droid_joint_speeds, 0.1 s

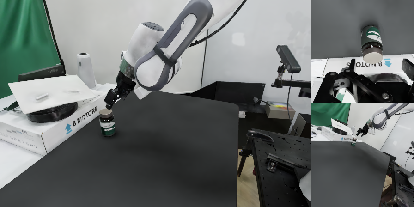R joints -7 28 0 -116 -2 175 2, 719 -92 167, 49 -7 -87, 14 99 0, 84. Camera 351 478 508, 29 -84 -46, -94 -33 0

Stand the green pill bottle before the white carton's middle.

done
